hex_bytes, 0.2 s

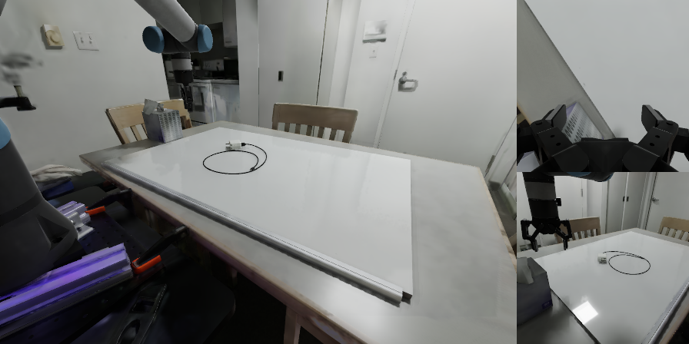R -307 158 955, 1 100 0, 44 0 -90, 85. Camera 296, 0 44 90, 100 1 0

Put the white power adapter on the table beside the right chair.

900A798B08047FE4F9000
